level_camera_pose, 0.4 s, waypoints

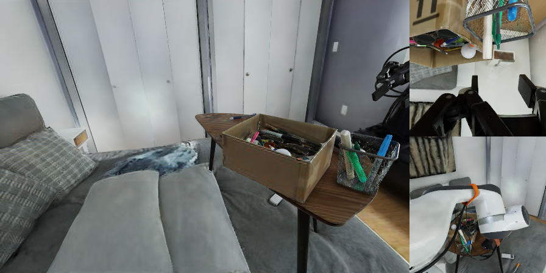R 385 129 409, -79 56 -24, 30 2 -96, 52. Camera 332, -3 43 90, 100 6 0
R596532352421556476530502404052

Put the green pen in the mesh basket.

R601526353420555474531500405071
